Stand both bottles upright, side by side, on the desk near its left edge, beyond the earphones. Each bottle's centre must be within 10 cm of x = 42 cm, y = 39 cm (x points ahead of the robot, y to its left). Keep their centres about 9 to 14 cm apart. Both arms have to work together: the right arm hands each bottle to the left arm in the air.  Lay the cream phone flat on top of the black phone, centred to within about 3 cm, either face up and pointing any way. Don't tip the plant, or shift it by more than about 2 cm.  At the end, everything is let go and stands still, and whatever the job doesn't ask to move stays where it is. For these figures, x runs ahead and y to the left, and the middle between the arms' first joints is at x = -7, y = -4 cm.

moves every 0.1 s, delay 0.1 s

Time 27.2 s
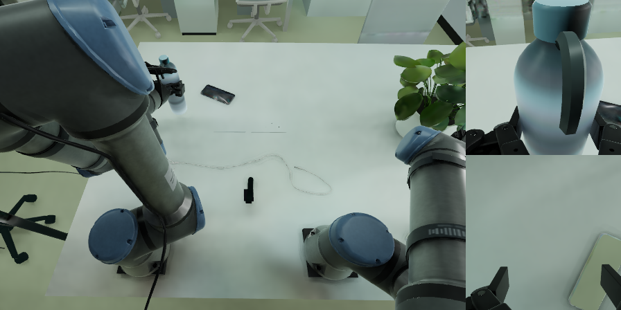C559 R636659305505599510587500451087 L435643410510544589599500489063

R540528454493528505500 L440502502500482500490
R532534462494523505500 L442502502501482501490
R521540474496516504500 L451510502501485500490
R516541480497512502500 L460515501500488500490
R508542489498507501500 L474521501500492500490
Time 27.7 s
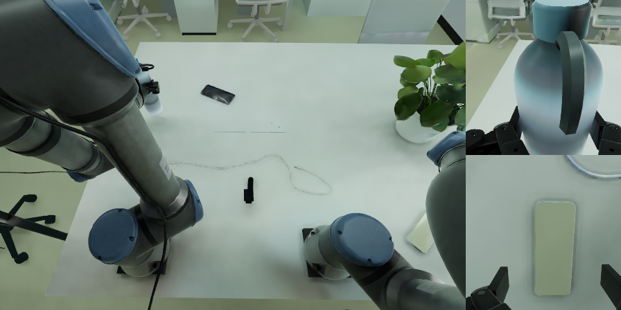C559 R650674289501600501566500425087 L411647411487544589599500514063

R505541492499504501500 L484522501500495500490
R501530496 L493518501
R500521497 L496512500
R499509499 L499504500
R499505499
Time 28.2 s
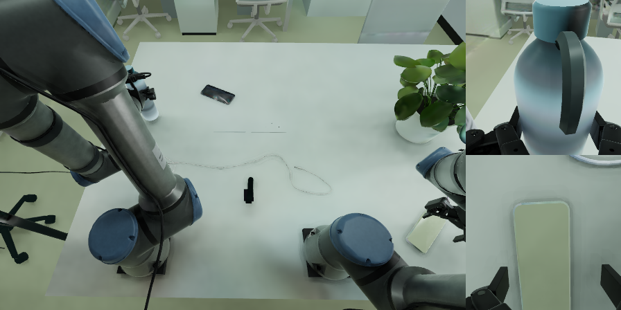C559 R651686287500600500564500423087 L407654411484544588598500518063

R499501499
R499501499
R499501499
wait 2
R496503499500499500500 L500502500
R493506500 L500505500
R491509501500498500500 L500509500
R492510502500498500500 L500511500
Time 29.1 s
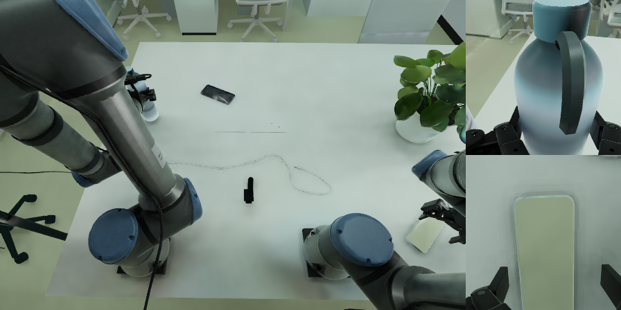C559 R649688287500600500564500423087 L407656411484544588598500518063

R494511501 L500510500
R497510500 L500508500
R499506500 L500504500500500500525
R500504500 L500502500500500500525
R500501501500499500460 L500500500500500500525
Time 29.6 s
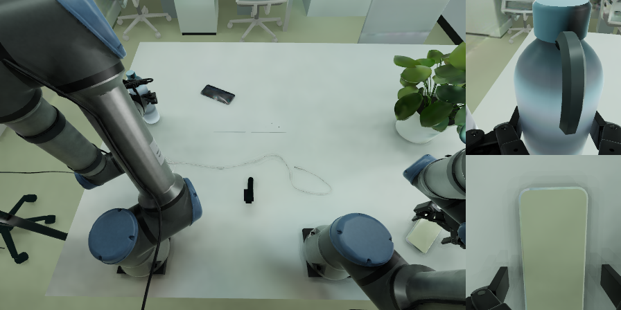C559 R647692287500600500565500424087 L407659411484544588598500518068

R500501501500499500460 L500500500500500500519
R500499501500499500460 L500500500500500500507
R501499500500500500460
R501499500500500500460
R501500501500500500460
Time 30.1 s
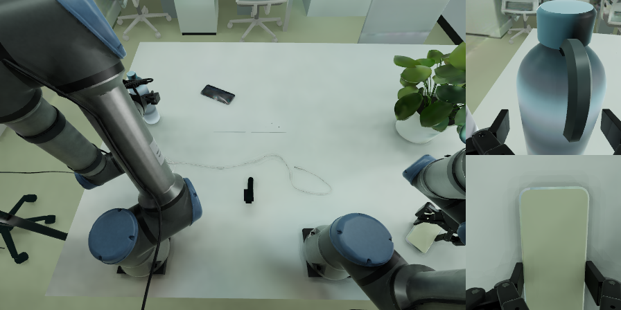C559 R647692287499600500566500425061 L407659411484544588598500518088

R500500500500500500460
hold
hold
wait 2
R500493500 L501497494
R500487500 L502494489499500500500
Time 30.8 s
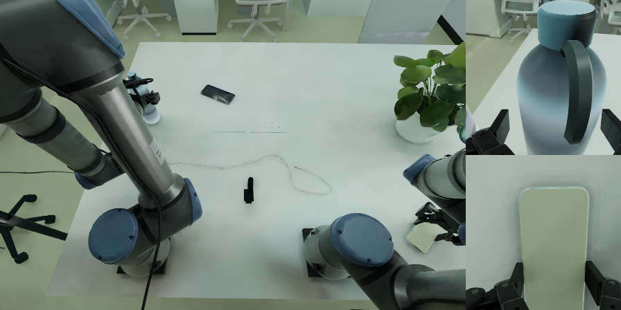C559 R647692287499600500566500425061 L407659411484544588598500518088

R498469503 L505483474497500500500
R495457505500501500490 L507476464495500499500
R485450515500503499490 L508469460494501499500
R476454522500505499490 L507469464494503499500
R467468531500506499490 L505470472494505500500
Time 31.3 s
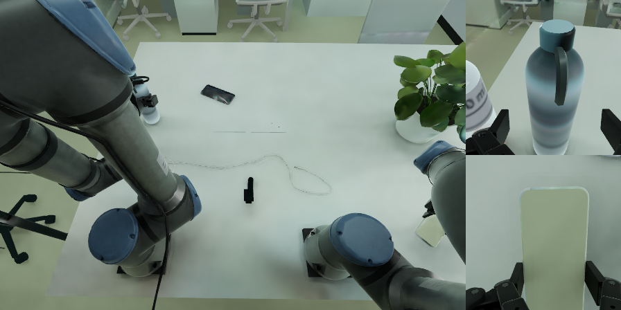C559 R642674291500600500563500423061 L410649396486551585599500517088

R464480533500507500490 L503473477494506499500
R454492541500509500490 L502474483494507499500
R447495546500511500490 L502473485494507500500
R442497551500511500490 L502472487494508500500
R442498550500511500490 L501472487494509500500
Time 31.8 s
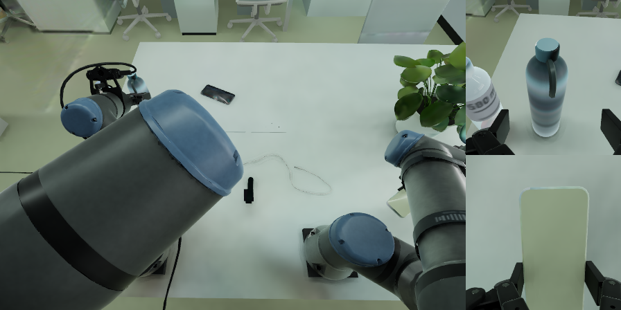C559 R622668311500600500551500414061 L411637387495560580600500506088

R442499550500512500490 L500469487494510500500
R441500550500512500490 L501468487493510501500
R442501550499512500490 L502466486492511501500
R442500551500512500490 L502466486492511501500
R442500551500512500490 L501473488494509501500
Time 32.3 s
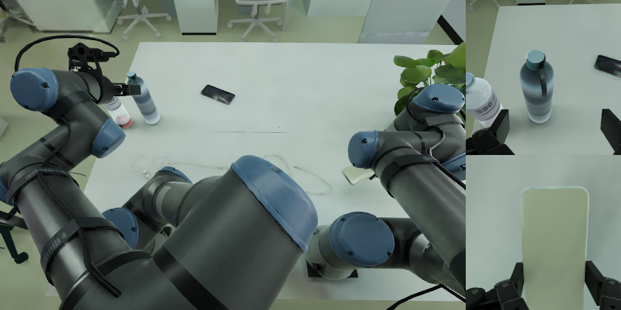C559 R595668335500600500534500406061 L412623381508569572599500489088

R441500551500512500490 L500480492496506501500
R441501552499512500490 L500491496498503501500
R442501552500512500490 L500495499
R442501551500512500490
R441501551500512500490
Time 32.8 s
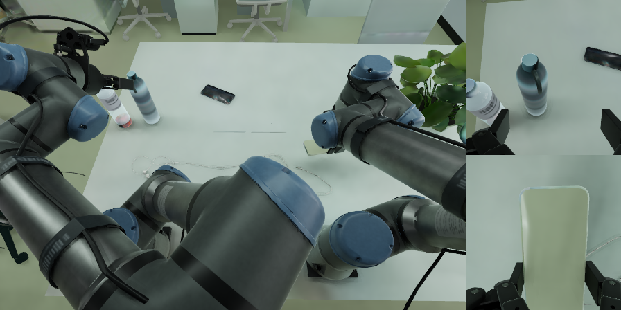C559 R569668359500600500515500401061 L412618379511572568599500484088

R441501551500512500490
R441501551500512500490
R442501551500512500490
R442502551499512500490
R442502551500511500490
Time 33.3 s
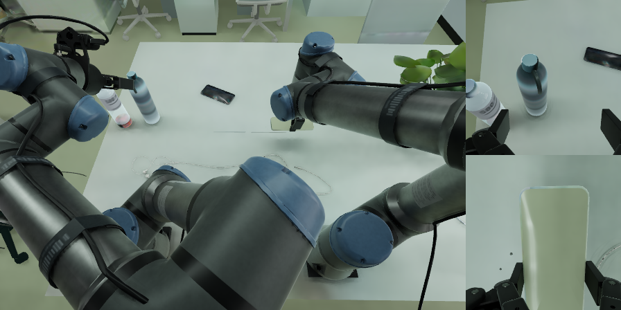C559 R545668380500600500498500400061 L412618379511572568599500484088

R441503550500511500490
R441503550500512500490
R441503550499512500490
R442502550499512500490
R442503550499512499490
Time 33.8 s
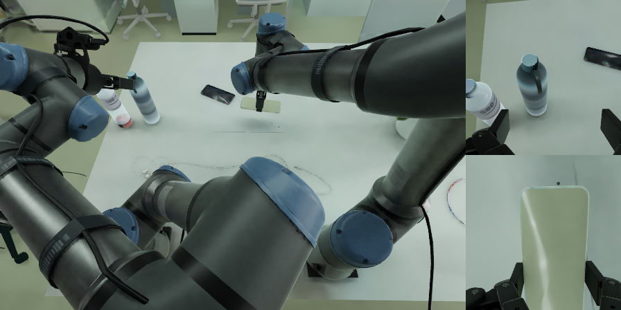C559 R518668404500600500479500402061 L412618379511572569599500484088

R442503550500512499490
R441504551500512500490
R442504550500512500490
R443504549499512500490
R451513541499510499490
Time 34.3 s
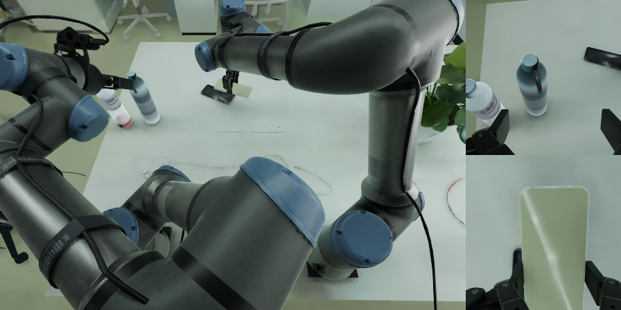C559 R489669431500600500459500409061 L412618379511572569599500484088

R460521534500508500490
R474533520500505500490
R483536513500503500490
R493531505
R496522502
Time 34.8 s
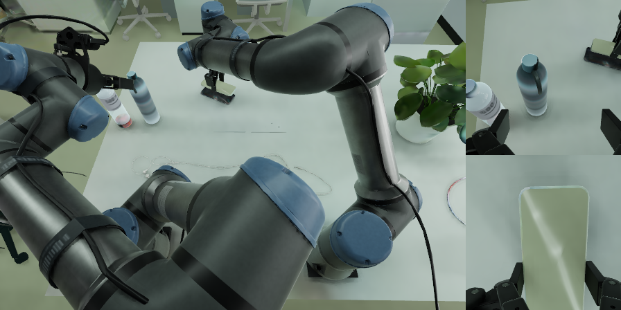C559 R478681441500600500451500413061 L412618379511572569599500484088

R499510500
R500507499
R500503499
R500502499
R500502499
R500502499
R500502499
hold
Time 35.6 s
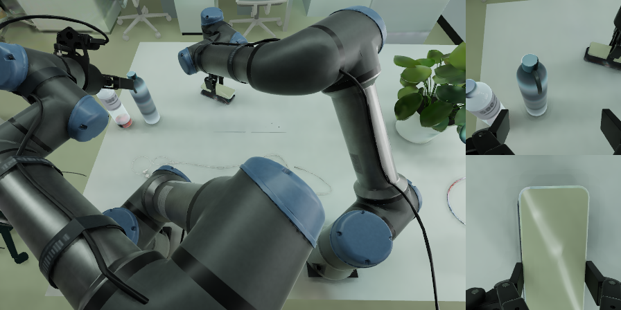C559 R477683441500600500451500413061 L412618379511572569599500484088

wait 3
R499505500
R499510500
R499514500
R500514500
R500511500
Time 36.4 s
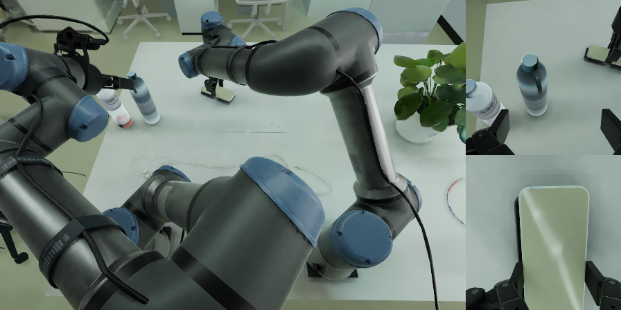C559 R477688441500600500451500413061 L412618379511572569599500484088

R500508500
R500503500
hold
hold
hold
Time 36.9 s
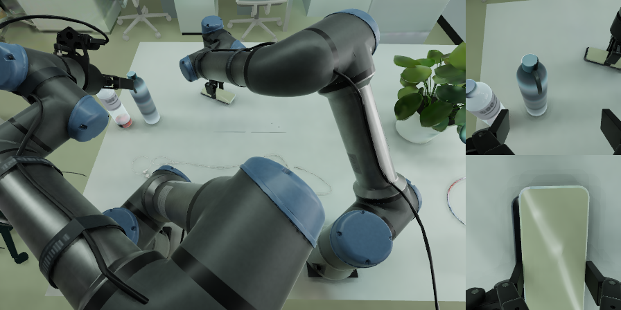C559 R477690441500600500451500413061 L412618379511572569599500484088

R500499501500500500521
R500499501500500500521
R500499501500500500521
R500500500500500500517
R500494500
